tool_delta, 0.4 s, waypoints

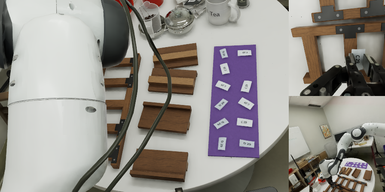R -424 782 749, 0 100 4, -26 4 -97, 20. Camera 853, -19 79 59, 97 23 0

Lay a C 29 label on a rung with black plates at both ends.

R488495517498499490488
